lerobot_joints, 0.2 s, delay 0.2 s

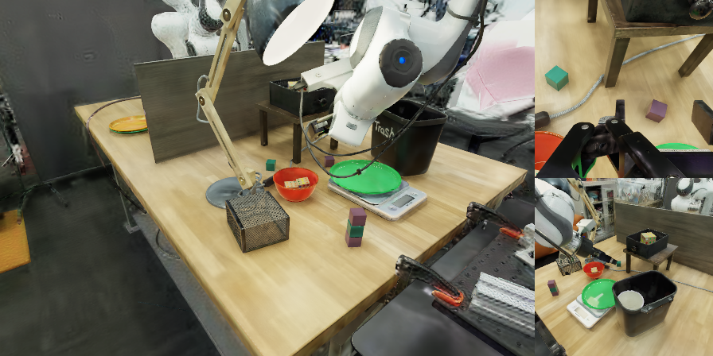R joints -2 15 6 -143 -133 145 -38, 540 -18 139, 70 -36 -61, -30 -93 21, 64. Camera 29 567 434, 69 -53 -49, -61 -79 -2
{"j1.pos": -1.6, "j2.pos": 14.8, "j3.pos": 5.8, "j4.pos": -143.0, "j5.pos": -133.0, "j6.pos": 145.1, "j7.pos": -38.4, "grip.pos": 73}

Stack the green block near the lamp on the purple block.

{"j1.pos": -3.5, "j2.pos": 27.5, "j3.pos": 6.8, "j4.pos": -127.1, "j5.pos": -140.3, "j6.pos": 159.5, "j7.pos": -37.3, "grip.pos": 74}
